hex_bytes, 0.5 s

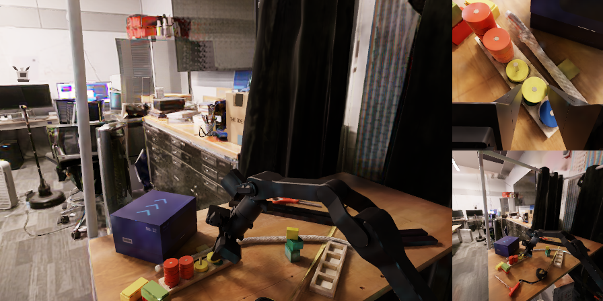R -38 465 658, -57 82 3, 5 0 100, 33. Camera 506, -1 27 96, 100 2 0

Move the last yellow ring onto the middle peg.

8DC7D4722800800800AF1
